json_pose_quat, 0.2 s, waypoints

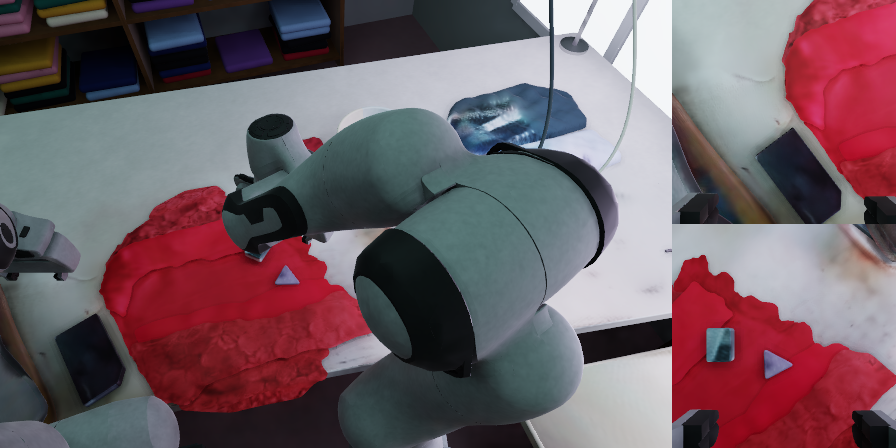R 377 -91 224, 1 0 -100, -63 -78 0, 76. L 373 383 235, -1 0 -100, -22 -97 0, 78. Camera -150 -72 979, 56 -13 -82, -22 -97 0
{"right": {"position": [0.377, -0.091, 0.224], "rotation": [0.000, 0.942, -0.334, 0.005], "gripper": 0.076}, "left": {"position": [0.373, 0.383, 0.235], "rotation": [0.000, -0.994, 0.112, 0.003], "gripper": 0.078}}

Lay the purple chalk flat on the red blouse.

{"right": {"position": [0.368, -0.098, 0.224], "rotation": [0.002, 0.947, -0.322, -0.002], "gripper": 0.078}, "left": {"position": [0.373, 0.383, 0.236], "rotation": [0.001, -0.994, 0.112, 0.003]}}
